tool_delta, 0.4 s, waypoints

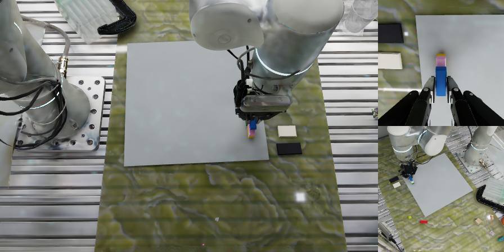R 161 775 315, 0 100 0, -100 0 -4, 15. Camera 827, -1 93 36, 100 1 0

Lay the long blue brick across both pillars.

R499501509500500500488
